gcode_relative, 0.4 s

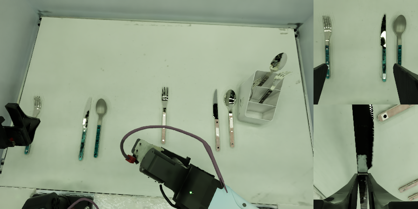R 163 -49 99, 30 23 -93, 90 -39 19, 12. L 239 348 268, 74 0 -67, 1 -100 1, 88. Camera 157 -4 749, 28 2 -96, 6 -100 -1

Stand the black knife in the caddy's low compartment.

T1 G91 G1 X23.4 Y-38.9 Z16.9 A6.0 B-6.4 C-7.3 S0.0
T2 G91 G1 X0.0 Y0.0 Z0.0 A0.0 B0.0 C0.0 S88.6
